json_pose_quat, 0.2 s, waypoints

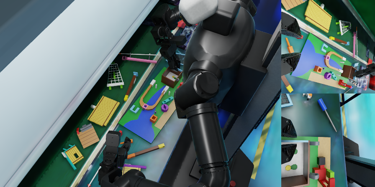R 202 -233 63, -50 5 -86, 11 99 0, 12. L 233 324 190, 25 -78 -57, -95 -31 0, 30. Camera -68 731 1265, 26 -50 -83, -89 -46 0
{"right": {"position": [0.202, -0.233, 0.063], "rotation": [0.261, -0.053, -0.964, -0.014], "gripper": 0.012}, "left": {"position": [0.233, 0.324, 0.190], "rotation": [0.273, 0.716, -0.522, 0.374], "gripper": 0.030}}

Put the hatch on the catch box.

{"right": {"position": [0.216, -0.234, 0.085], "rotation": [0.258, -0.053, -0.965, -0.015]}, "left": {"rotation": [0.273, 0.716, -0.523, 0.373]}}
